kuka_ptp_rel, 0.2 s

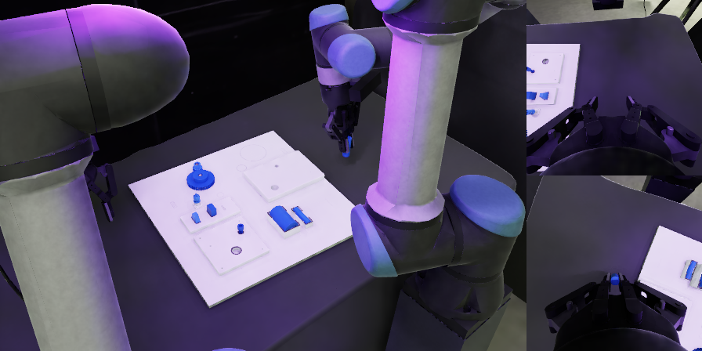R joints -208 -83 127 -123 -100 137, 385 -351 73, -24 -6 -97, -27 96 0, 15. L joints -198 -64 96 -94 -95 171, 500 209 93, -47 6 -88, 12 99 0, 57. Camera -272 427 835, 59 -48 -65, -63 -77 0

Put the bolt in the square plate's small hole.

R: PTP_REL {A1 -0.07, A2 -0.09, A3 -0.07, A4 0.15, A5 -0.01, A6 -0.07}
R: GRIP(0.1)
L: GRIP(57.6)
